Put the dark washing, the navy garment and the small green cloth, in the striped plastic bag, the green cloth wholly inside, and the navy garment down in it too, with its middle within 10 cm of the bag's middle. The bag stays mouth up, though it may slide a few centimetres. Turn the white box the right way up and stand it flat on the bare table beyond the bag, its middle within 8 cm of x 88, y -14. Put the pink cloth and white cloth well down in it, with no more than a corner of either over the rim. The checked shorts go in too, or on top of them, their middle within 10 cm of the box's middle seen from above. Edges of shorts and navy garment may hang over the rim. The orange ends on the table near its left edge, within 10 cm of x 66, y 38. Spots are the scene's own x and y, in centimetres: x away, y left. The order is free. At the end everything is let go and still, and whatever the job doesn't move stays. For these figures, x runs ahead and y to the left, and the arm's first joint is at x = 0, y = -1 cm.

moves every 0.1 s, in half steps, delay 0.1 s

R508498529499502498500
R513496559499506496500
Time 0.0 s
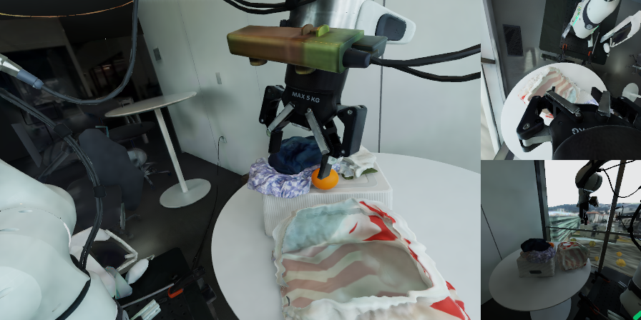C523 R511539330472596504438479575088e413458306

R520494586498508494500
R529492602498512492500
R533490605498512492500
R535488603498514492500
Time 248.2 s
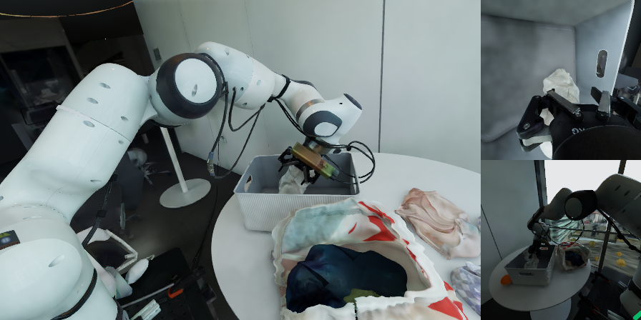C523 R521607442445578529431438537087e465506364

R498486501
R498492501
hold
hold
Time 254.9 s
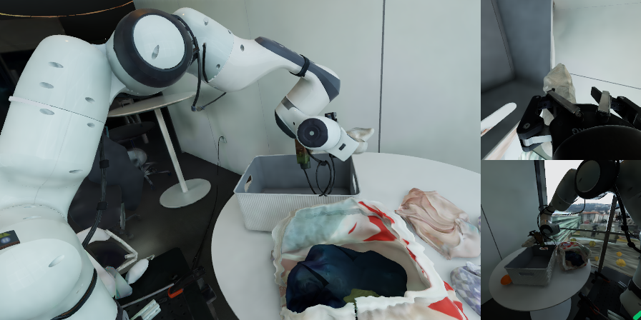C523 R570576451544539581507408540087e457489357

hold
hold
hold
hold
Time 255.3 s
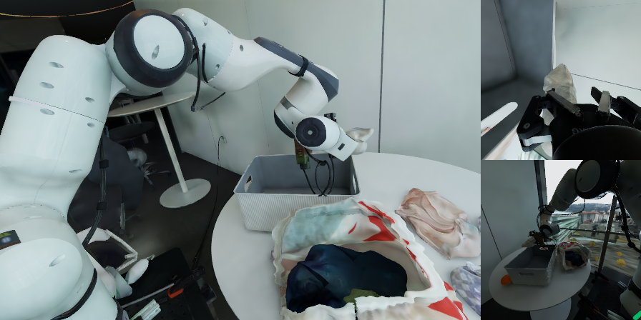C523 R570577451544539581507409541087e457489357

R503506503
R504514507
R506516509
R506522509
R504524509
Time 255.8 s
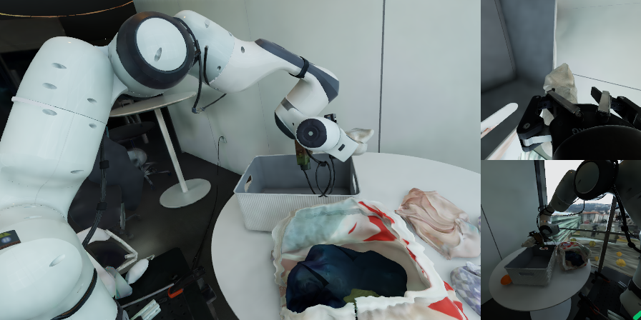C523 R570578451544540581506409541087e458490358

R504520507
R504522507498500501500
R503522505
R503520505
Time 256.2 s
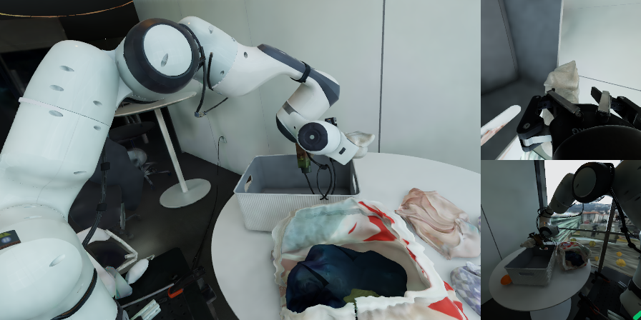C523 R571582452544541580507410542087e459492359

R503522503
R503522503498502501500
R502520501
R502524501
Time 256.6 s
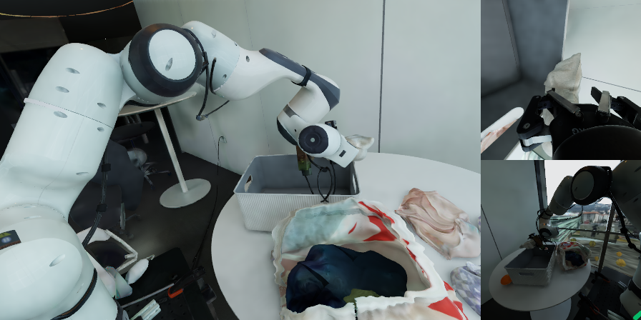C523 R571584453543542580506410543087e459494360

R504528499499502502500
R503530497
R505532497
R505536497499502502500
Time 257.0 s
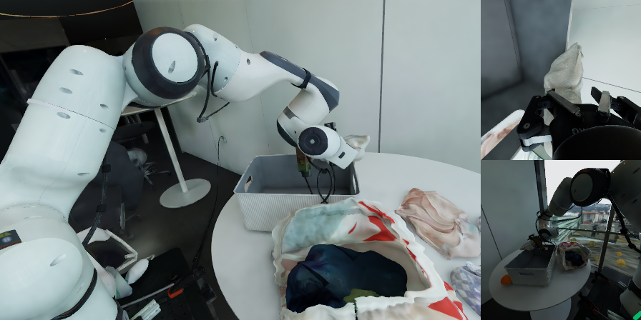C523 R570586453543542580506410544087e460495361

R507536494
R507542494497504503500
R508546492497504503500
R508544490497504505500
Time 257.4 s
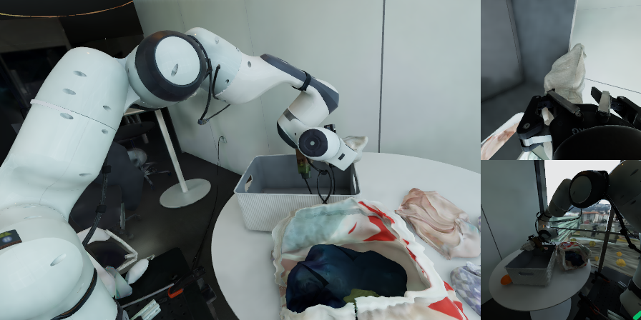C523 R570588454543543580506411545087e460496362

R510546489497504505500
R510548489497504505500
R509548487497504505500
R509552487497504505500
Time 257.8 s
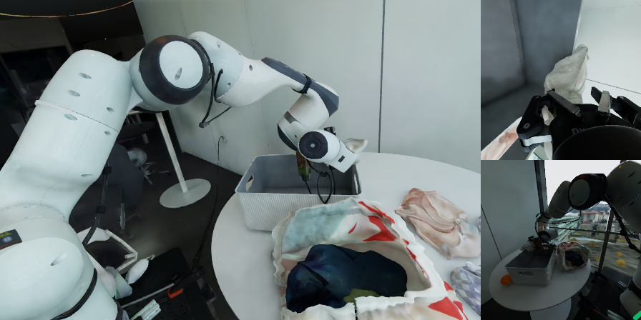C523 R570591455542544579507411545087e461498362

R509556485495504505500
R509554485495504505500
R510546489497504505500
R511536493
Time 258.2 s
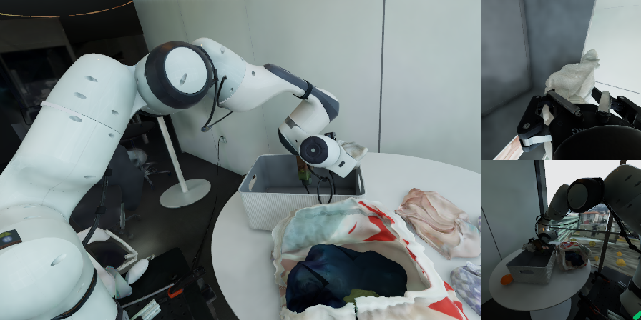C523 R570596454542546578508412547087e461500363

R511530493
R510528491
R510530489
R510532489499504504500
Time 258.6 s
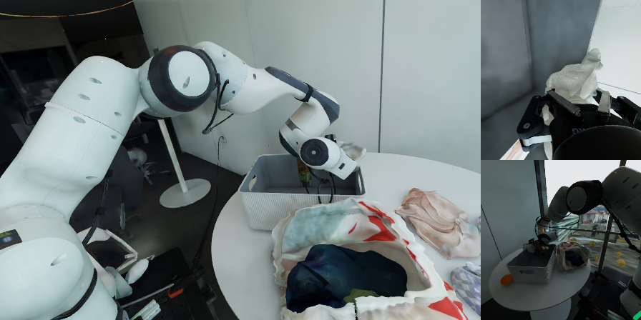C523 R570598454542546578508412547087e462502364

R510530489
R510530489
R507528488499504504500
R507528488499504504500
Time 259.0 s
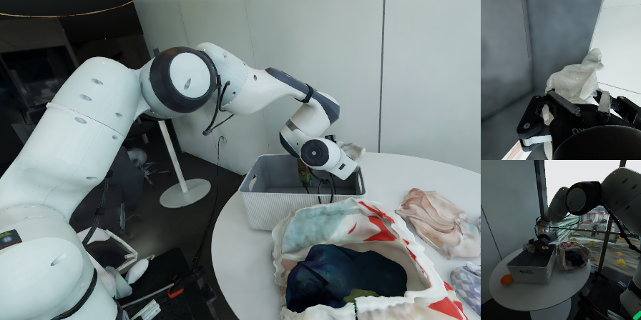C523 R571599455542546578508412547087e462502364

R507528488499504504500
R507526488499504504500
R507526488499504504500
R507526488499504504500
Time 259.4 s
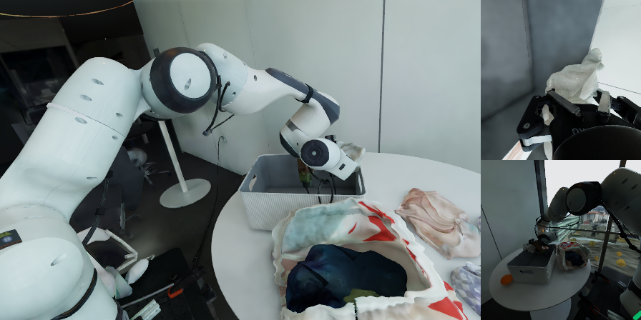C523 R571599455542546578508412547087e462503364

R507526488499504504500
R510534489493504506500
R513540493488504509500
R513540493488504509500
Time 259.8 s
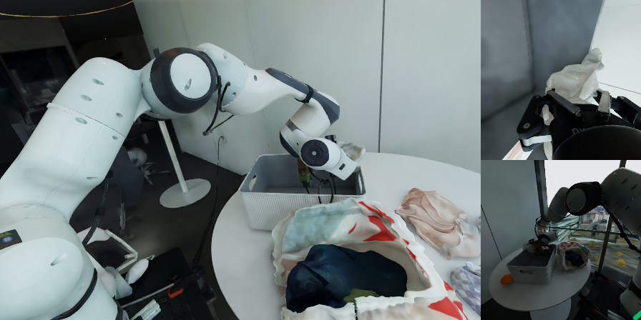C523 R571599455542547578508413548087e462503364

R512544497485504512500
R512548499483504513500
R513554503481504513500
R512558505479504514500
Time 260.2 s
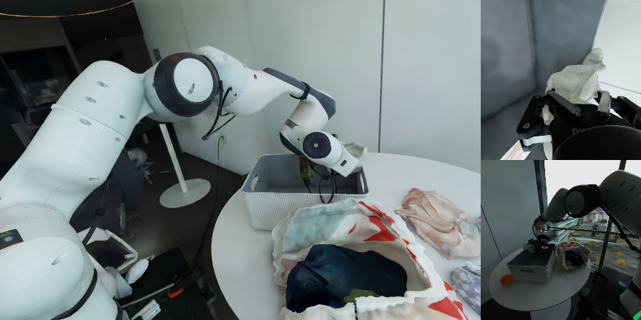C523 R572600455541553575511416553087e462505366

R512562505479502516500
R509562504481502515500
R508562500483504513500
R505566497483504513500
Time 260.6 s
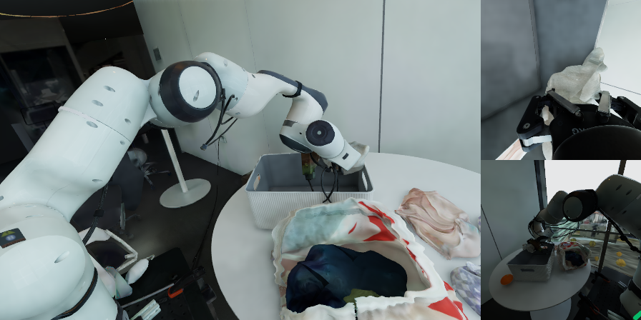C523 R574601457538560570515421559087e462508368

R503572497483504513500
R501574496483504513500
R500576494484504510500
R497578490484502510500
